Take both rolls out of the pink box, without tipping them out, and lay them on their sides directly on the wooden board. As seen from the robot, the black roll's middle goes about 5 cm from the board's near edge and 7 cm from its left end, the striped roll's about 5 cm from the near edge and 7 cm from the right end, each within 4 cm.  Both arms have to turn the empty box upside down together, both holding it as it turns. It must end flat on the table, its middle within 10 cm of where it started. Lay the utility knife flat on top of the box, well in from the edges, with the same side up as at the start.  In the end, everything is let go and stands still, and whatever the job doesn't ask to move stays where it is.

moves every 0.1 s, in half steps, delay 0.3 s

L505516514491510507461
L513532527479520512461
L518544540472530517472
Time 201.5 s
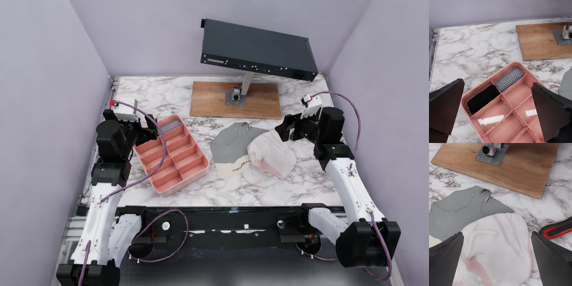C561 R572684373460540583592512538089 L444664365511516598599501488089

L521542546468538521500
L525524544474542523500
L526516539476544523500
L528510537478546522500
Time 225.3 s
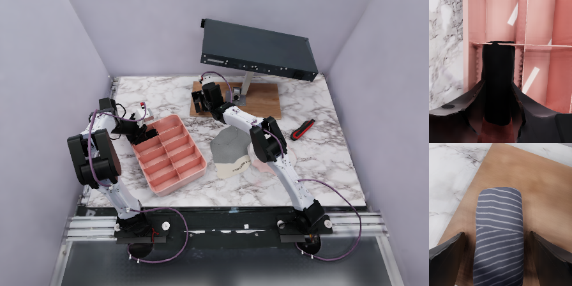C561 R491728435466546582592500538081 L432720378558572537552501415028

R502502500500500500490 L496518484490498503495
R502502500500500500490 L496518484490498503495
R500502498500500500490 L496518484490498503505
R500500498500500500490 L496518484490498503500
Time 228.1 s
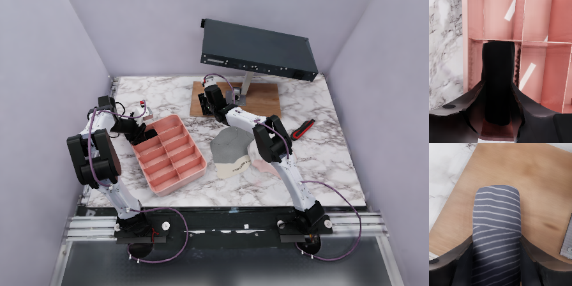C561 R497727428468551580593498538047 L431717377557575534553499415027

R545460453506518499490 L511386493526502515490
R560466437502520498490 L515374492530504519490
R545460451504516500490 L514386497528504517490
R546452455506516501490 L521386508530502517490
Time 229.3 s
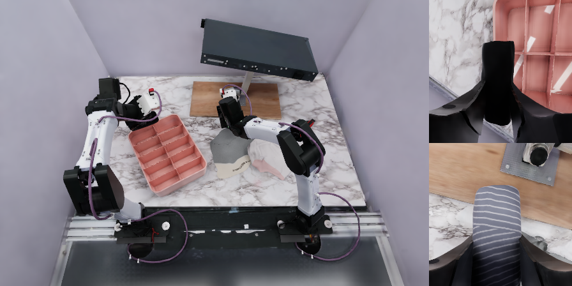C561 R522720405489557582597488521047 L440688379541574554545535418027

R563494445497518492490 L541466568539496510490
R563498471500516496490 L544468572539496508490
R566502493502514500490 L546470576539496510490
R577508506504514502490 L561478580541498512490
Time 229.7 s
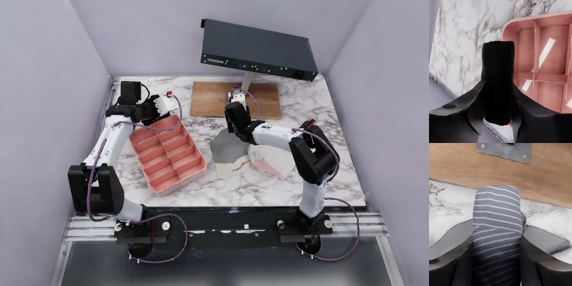C561 R531717396497558582598485514047 L450691387537569562539548422027

R565502507504512504490 L553476563535500508490
R557494524509506507490 L549472565537498506490
R548490539511500511490 L547466569541496506490
R554492551513498513490 L561468580545498507490
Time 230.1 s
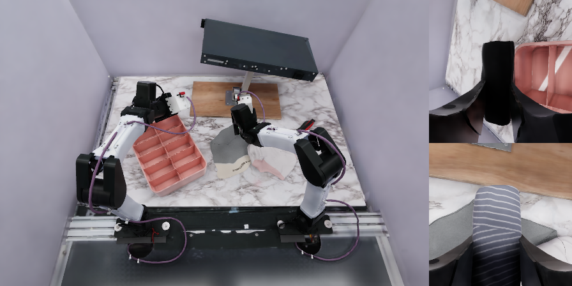C561 R539719395503559581598483508047 L458694396534564568535559427027

R547496541511500509490 L557468564537500506490
R545504542511498509490 L557472560532498503490
R541516542509496507490 L555468563530494501490
R548524551509496509490 L566472570530494501490
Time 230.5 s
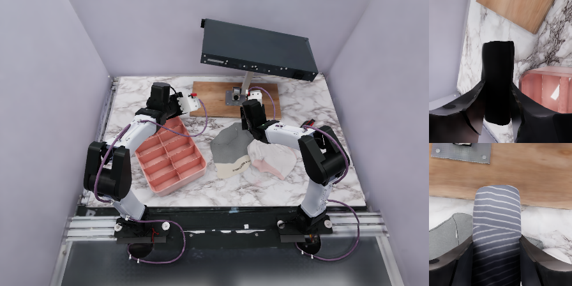C561 R547718402503556583599488505047 L466698404532559574531568433027

R544528538505498506490 L559460560526496497490
R543522542507498507490 L561450564525494493490
R537512548509496509490 L561442568525490491490
R540508560513494511490 L574448577525488489490
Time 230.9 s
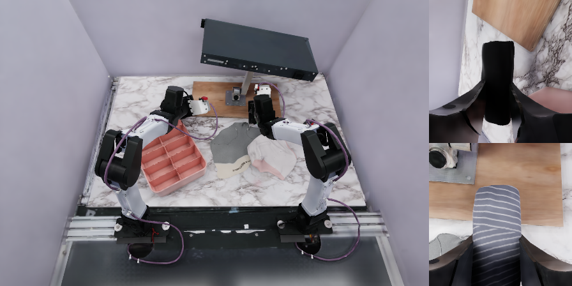C561 R555718410501552585600492504047 L473707409529559576527571435027

R536504553511496509490 L565452560523490490490
R526510554511496509490 L562464554519490490490
R510516553511496507490 L558464556519488490490
R504524556511496507490 L565462566521488488490
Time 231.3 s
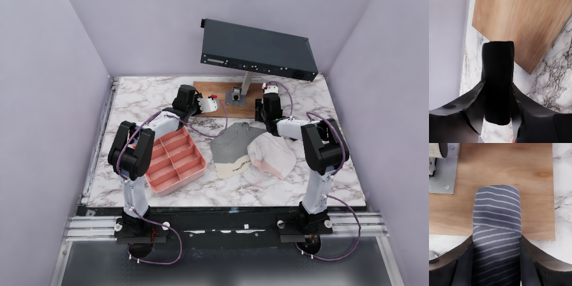C561 R562723417499551586600496504047 L481711416527557577527572437027

R505526544509496505490 L562460556521490488490
R509512527508498503490 L547464541519492490490
R508492517508500503490 L532462535519494490490
R503490510506500501490 L526462534519494488490
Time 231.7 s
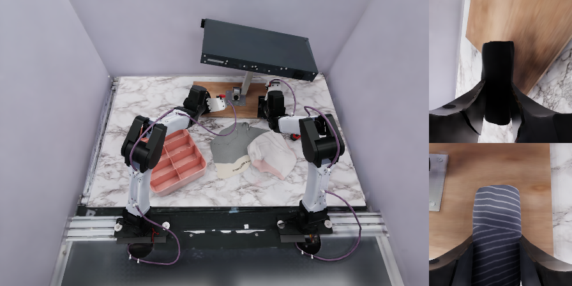C561 R564727424497549587600499505047 L489717421524558578529572437027

R501490508 L525470528517496488490
R503492506 L527474523515496490490
R503494506 L526476519513498491490
R502496504 L526480517509498493490
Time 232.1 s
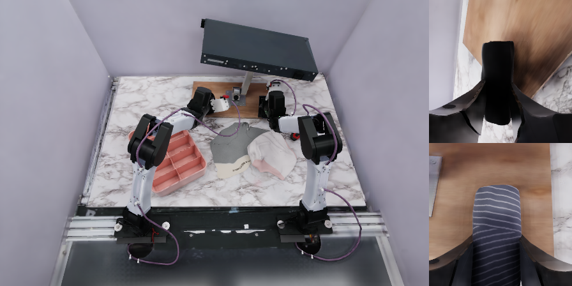C561 R565728426496548588600499505047 L491720424523556580531574440027

R502496504 L524486514507500493490
L523490512505500493490
L523492510505500493490
L523490508503500494490
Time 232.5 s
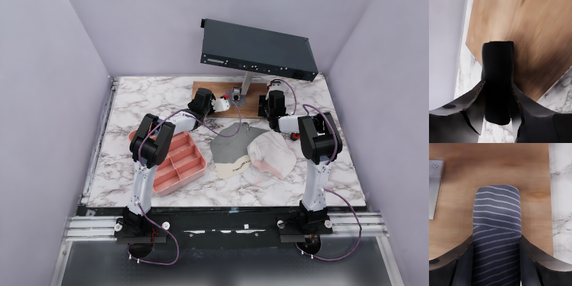C561 R565727427496547588600499505047 L492721426522552582532576443027

R500504498 L521490506501500494490
R500504498 L520490502
R500504498 L520490502
R500504498 L520490502
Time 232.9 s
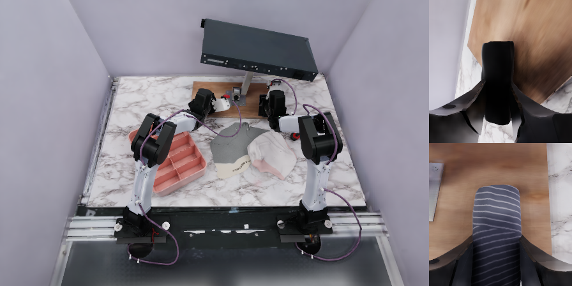C561 R566727427496546589600500504047 L492721427522550584533577445027

R500504498 L520490502
L518490500
L516490498
L510492499
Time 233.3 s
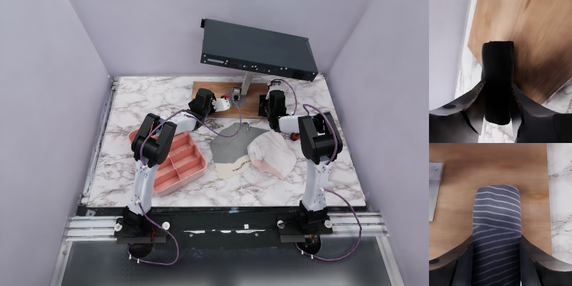C561 R566727427496546589600500504047 L492721427522550584534577445027

L506494499
L502494500
L500494502
L500494502
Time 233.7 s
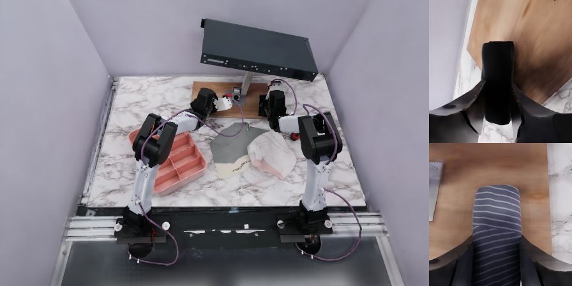C561 R566727427496546589600500504047 L495721427523550583535576445027

L500494502
L500494502
L500494502
L500494502
L500494502
L500494502
L500494502
L500494502
L500494502
L500494502
L500494502
L500494502
R500500498500500500529 L500494502502500500529
R500500498500500500529 L498494502502500500529
R500502498500500500524 L498494502502500500524
L496492504
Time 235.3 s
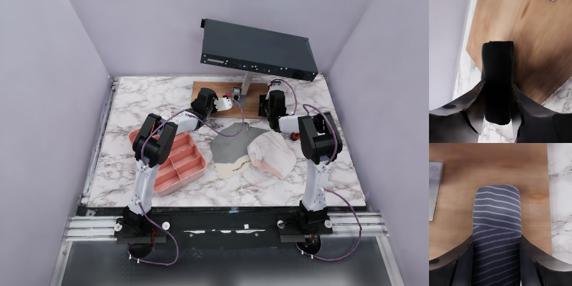C561 R566727427496546589600500504048 L495721427523551583535575444029

L496492504
L494492505
L496492504
R501490470 L493470491
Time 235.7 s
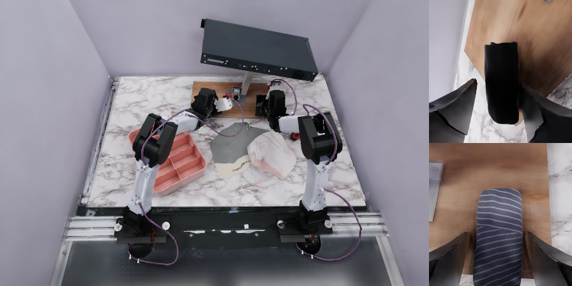C561 R566727427496546589600500504074 L495721426524551582535575443055

R502476445 L490448479
R502466441 L489444475
R493452434506500503500 L476438460496498500500
R479448432515500505500 L467448451488496499500
R475454436515500506500 L462474448480496502500
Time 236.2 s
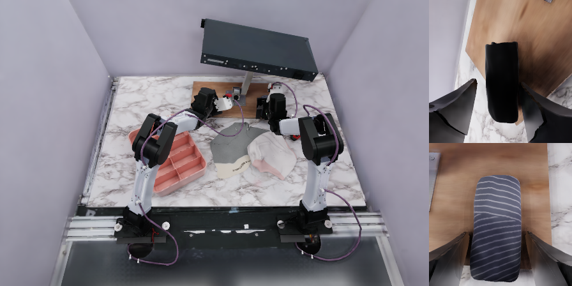C561 R567729422496547588600499504074 L495719426524551583535575444055

R462456440525502509500 L454494444470494501500
R454452448534506515500 L446512441462494498500
R450458441540508518500 L435520436455492497500
R460456464534508517500 L444516450463492496500
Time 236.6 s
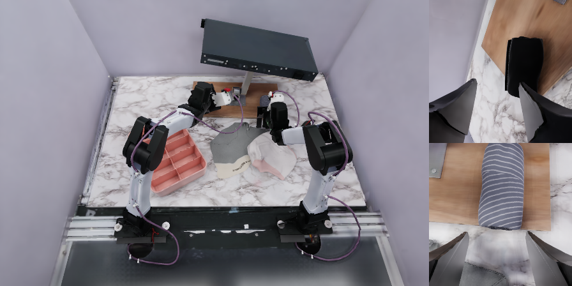C561 R565727410494547588600499507074 L493707422524550583536575444055

R459444472536508516500 L446506447465492494500
R455436473538508518500 L452500445463494494500
R443446454536506516500 L448492441461494492500
R427446451524500514500 L442484444461492490500
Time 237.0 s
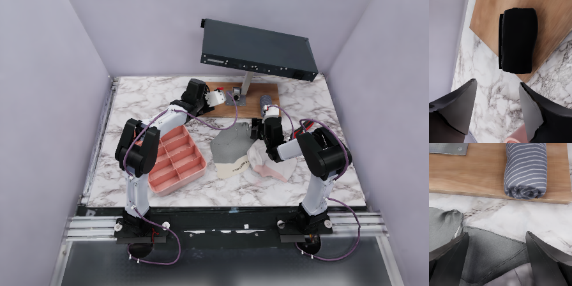C561 R558728399492538592600501508074 L485708416522562575537566435055

R424440464513496509500 L442482444461492490500
R425438472505494506500 L446486443459492490500
R450448483 L463494450465494492500
R446458484494496501500 L465504453465494492500
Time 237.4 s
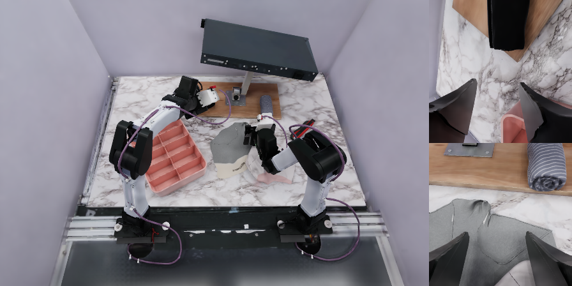C561 R548726391488528595599503511074 L478707411521573566540555427055

R440466482488494497500 L465510457461494492500
R423466472483488494500 L460512460459494492500
R437466476487490495500 L467514469465494494500
R439468474485490495500 L466538463459494496500
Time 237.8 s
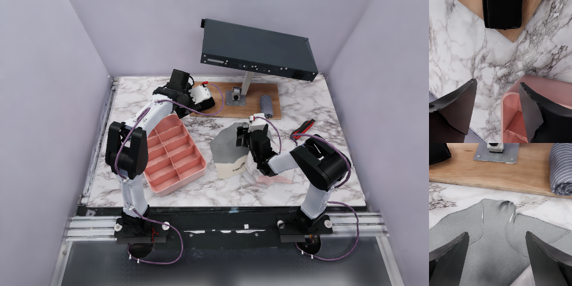C561 R539720387483528594599504517074 L472705407521580556544543421055

R441474472483490492500 L467552457451496497500
R424468466481488492500 L462550460449496495500
R437466472487490495500 L466542463457496494500
R441466472487490495500 L463538458457496494500
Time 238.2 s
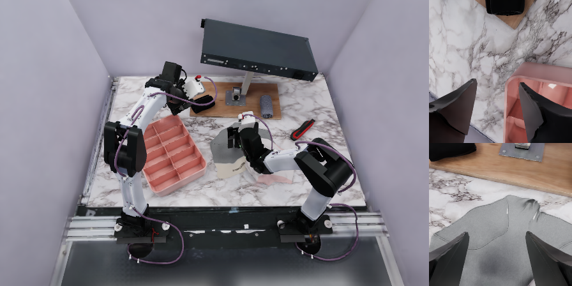C561 R528717383476535591597502525074 L467701406522585549547535419055

R443468470485490494500 L467536455453498495500
R426460466483488492500 L465534457451498495500
R437462470487490495500 L470534459457500496500
R438472466483488492500 L467538449453498497500
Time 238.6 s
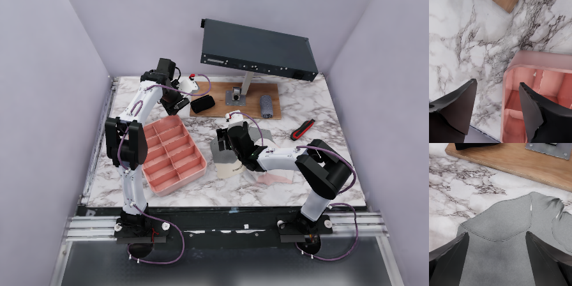C561 R518715379470542586595500533074 L461704404522590537550522416055

R442488462481488488500 L466536447451500495500
R432486461479486488500 L467532453451500493500
R438490464481486490500 L471532453457500494500
R450496465481488490500 L480530448463500494500
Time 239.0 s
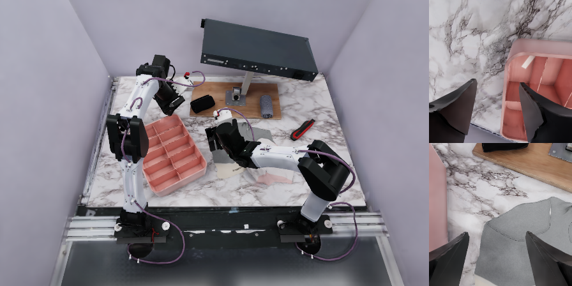C561 R507709375465546581592499539074 L456705404522594526552511415055

R463500470483490490500 L495524448469502495500
R463496472485492492500 L504518459477502494500
R463492472487492493500 L503516468481502496500
R467490475489494495500 L503520472481502496500
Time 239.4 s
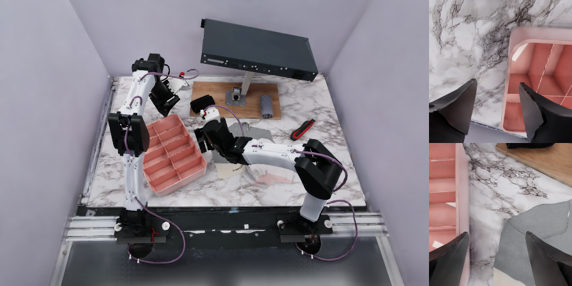C561 R498707371461553575589499546074 L451707402523596515554500416055

R474490481489496495500 L503520472483502496500
R476492482492496497500 L501518476485502495500
R478490484492496497500 L500514484490500497500
R478490482492496497500 L499510488492500499500
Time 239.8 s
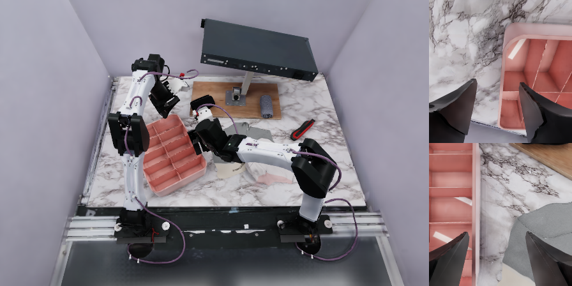C561 R493707368460558571586498550074 L452707400523597512553497416055

R476488482494496497500 L497510492
R480488486494498499500 L498506496
R485492490
R491494491
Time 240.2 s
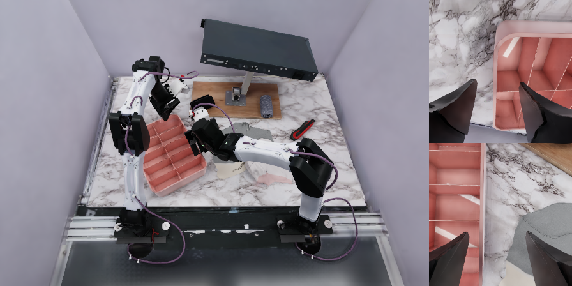C561 R490706367459560569585498552074 L452708398525597506553492415055

R491492493
R491490495
R491488495
R491490495
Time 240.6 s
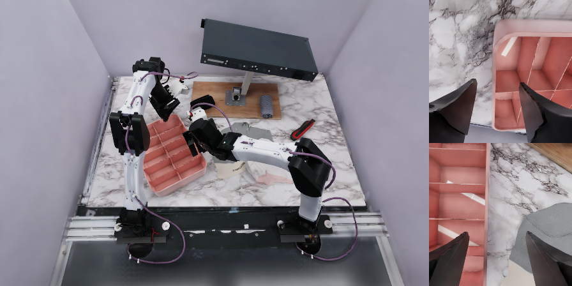C561 R489706366459561567585498553074 L452709397525597505553491416055

R495494494
hold
hold
hold
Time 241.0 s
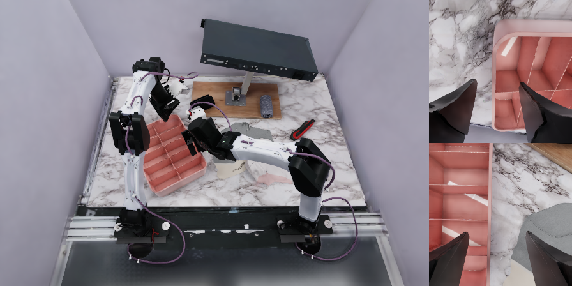C561 R488705365459562567585499553074 L452709397525597505553491416055

hold
hold
R500498504
R500498504
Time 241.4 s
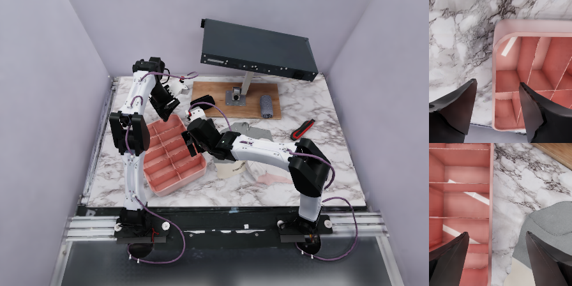C561 R488705365459562567585499553074 L452709397525597505553491416055

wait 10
R490522499502502500465 L498526502502504500485
R483540496500504500465 L498550504504506500485
R481548494500506500475 L498556504506508499489
R489550489 L499550514508506499500
R495540488 L500534522510506499500
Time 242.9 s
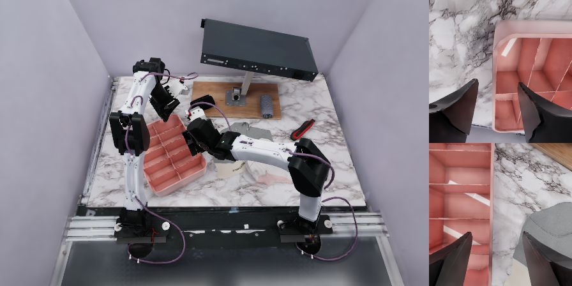C561 R487706365459562567585499553053 L452711397525597504553490415046

R501534492 L501524524510504499500
R507538491 L500522516506502499500
R509542489 L501518510
R511544489 L501514506
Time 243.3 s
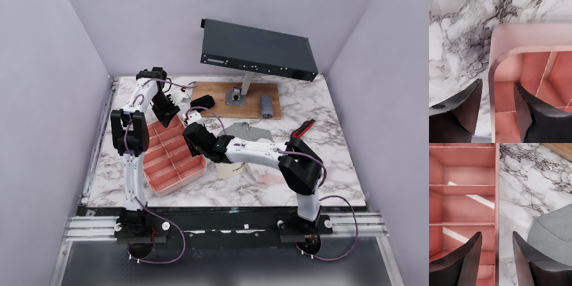C561 R485711365459561568586500552040 L452720396525597503551490414041

R509542489 L500508504
R509542489 L500508502
R511542489 L500508500
R511540487 L500508500
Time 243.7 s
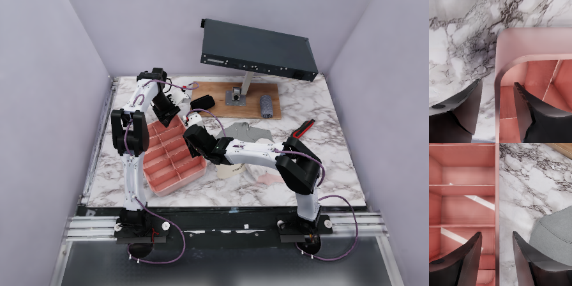C561 R484714366459561568586500551040 L452722398525597505550492414041

R511534487 L500508500
R511528489 L500506500
R513524487 L500506500
R513524487 L500506500
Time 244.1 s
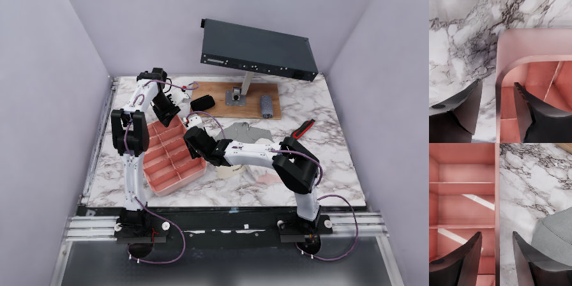C561 R484717366459560568586500551040 L452722398525597506550492414041

R515526486497500494500 L500506500
R513524487497500494500 L500506498
R513520487497500494500 L500506500
R505510491 L500506500
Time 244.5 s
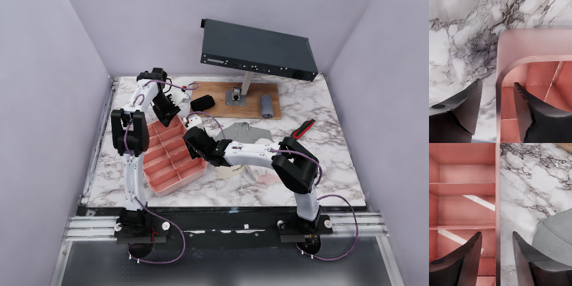C561 R484717366459560568586500551040 L452722398525597506550492414041

R502504496 L500506500
L500504500
hold
hold
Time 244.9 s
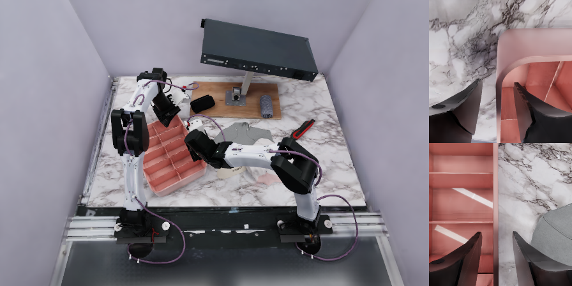C561 R485720364460562568586499551040 L452722398525597505550492414041

hold
hold
R502500500500500500460 L500498500502500500460
R502500500500500500460 L500498500502500500460
R502500500500500500473 L500498500500500500475
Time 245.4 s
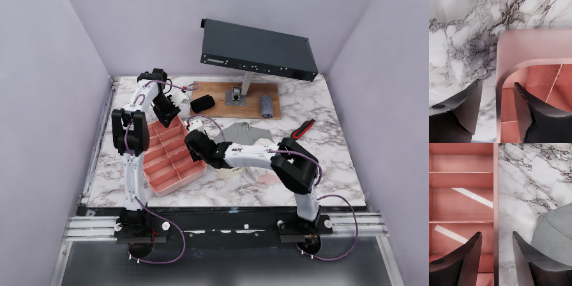C561 R485720364460562568586499551040 L452723398525597505550491414041

hold
hold
R502500500502496496500
R502500500502496496496
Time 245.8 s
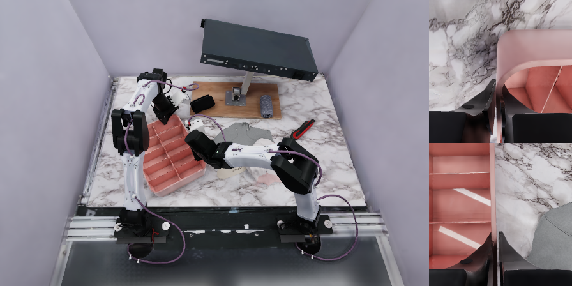C561 R485720364460562568587501549005 L451723398525597505550491414002

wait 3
R497468514508490485496 L488472505507492489498
R491436529515482474496 L475446511514484476498
R486406542522474463496 L461420514521476468498
R483388548526470459496 L455406515526472463498
R481390544528472459496 L455404511528472465498
R486398542528474459500 L461408508529470467498
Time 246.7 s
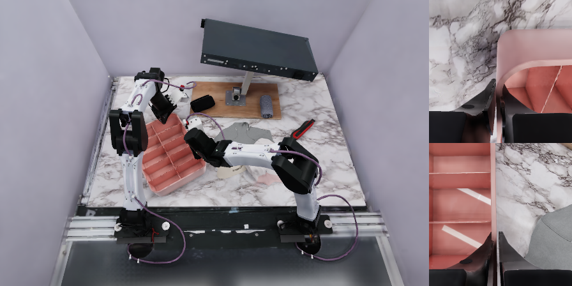C561 R484716366460561568584495553004 L450720398530595507552490415003

R486404540530476459500 L462412504531472469498
R486404536530478463500 L464410502531472471498
R483410534532478464499 L462412500533472472498
R481414532535478466499 L464414500535474472498
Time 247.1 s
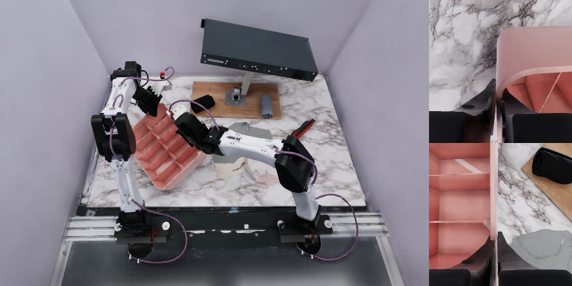C561 R480700373460559570572473564002 L442709400544587524562490423002

R481422530535480466499 L466424498537474474498
R481428528537480468499 L466428498537474474498
R483430528539482470499 L468430497540474476498
R483430528541482472499 L470428499542476478498
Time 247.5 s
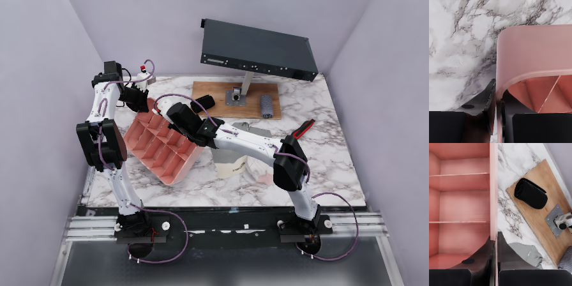C561 R475688377458555572555452568002 L435700400550576542573490432002

R483432528544482475499 L472428499546476479498
R481434528544482477499 L470426499548474481498
R480438524546482479499 L471430495548474483498
R480440524548482481499 L471432495547474485498
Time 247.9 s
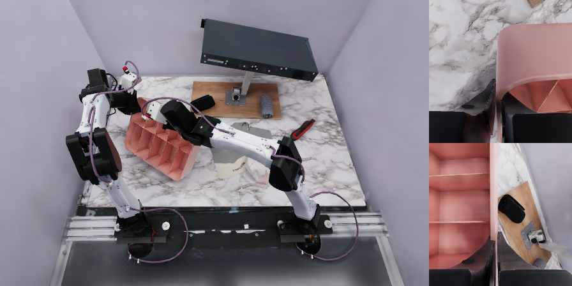C561 R471681379454549574537435566002 L429695397550564558581489442003

R482448522550482483499 L473436493547476487498
R484450520551480485499 L475442491547476489498
R488450515551478487498 L480446486547476487498
R489444511551478489498 L486442483547476487498
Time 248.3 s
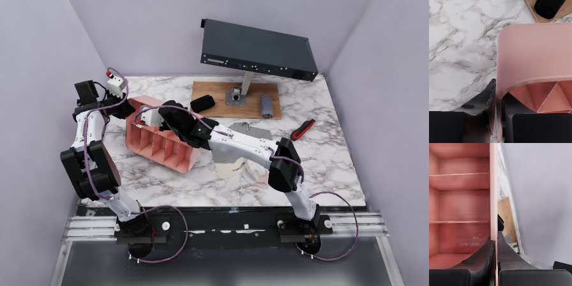C561 R466675380448541575520420557002 L423691395545549575588491453003

R493440507555476490498 L492440483547476487498
R494442505555476492497 L494442481547476489498
R496454504558476494497 L496456478547476489498
R494462503558474496497 L496466476547474489498
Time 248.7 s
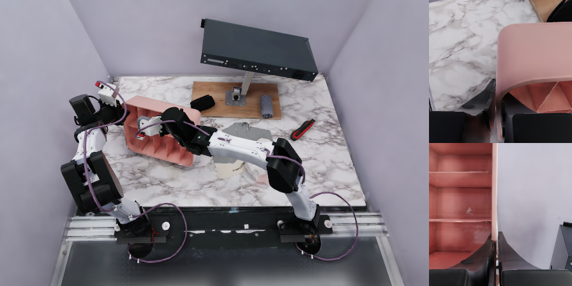C561 R462676381441530575507410542003 L418690391535534587593495465003

R494470499558472498496 L497474476545474491498
R494476501556472498496 L497482476541474492498
R496474502544478499496 L500482482533480492498
R498476502542478502496 L500484482531480493498
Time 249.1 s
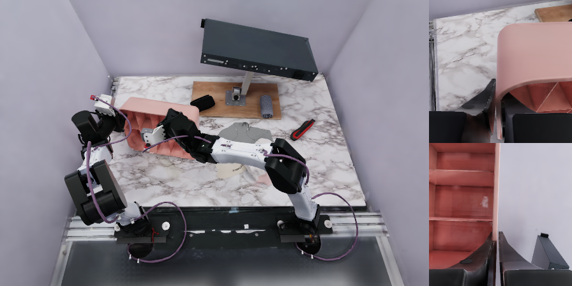C561 R461676379433518572498403522005 L416690387524517596597498476003

R498478504540478502495 L502484484527480493498
R498482502539478504495 L502490484525482493498
R498488504535480504495 L503496486523482494498
R498494504533480505494 L503502486519482494498
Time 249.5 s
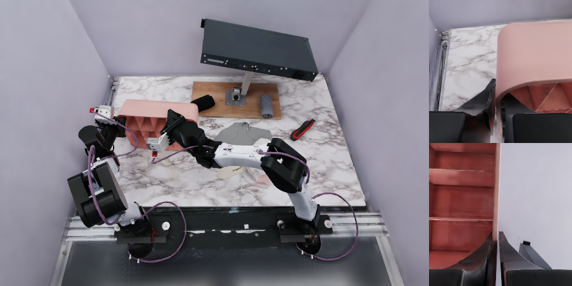C561 R461676378426506567495400503006 L415690384514503599599500486003

R498500502532480503494 L504506483517482494498
R500504502530480503494 L504512481515482494498
R498504502522484502494 L505512485512486495498
R496506502516488500493 L503514490506490495498
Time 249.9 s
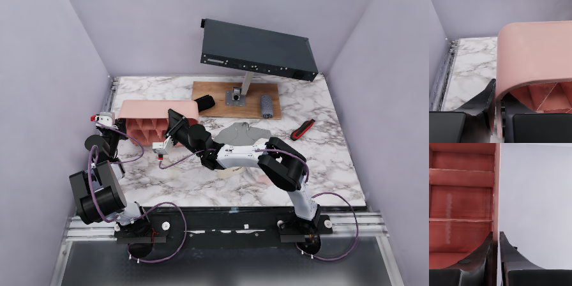C561 R461676378421496561496401489007 L416689382508492599600501493003

R496506504508492501493 L503516494500494496498
R496506504506494501493 L504516496498496496498
R496506504506494501493 L504516496498496496498
R496506504504494500493 L504516496498496496498
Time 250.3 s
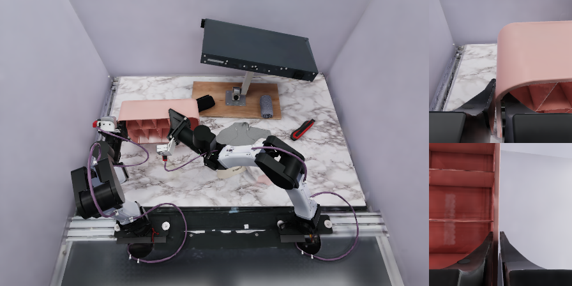C561 R462675378418491556498402480008 L416689380503485599600501497003

R496506502504494500493 L504516496497498494498
R496506502 L504516498495500494498
R498506500 L506516497495500494498
R498506500 L506516497493502495498
